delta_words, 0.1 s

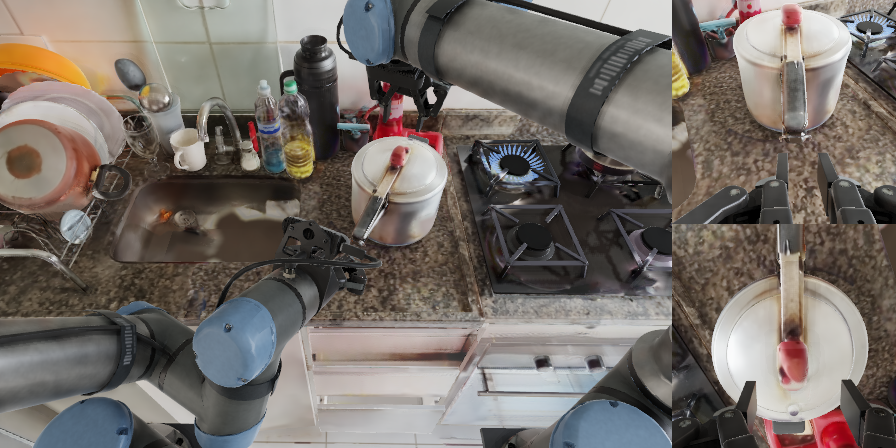R 116 473 636, 1 100 5, -90 -2 44, 58. L 4 559 402, 37 54 76, 90 0 -44, 21. Camera 761, -1 77 64, 100 1 0

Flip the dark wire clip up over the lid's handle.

done
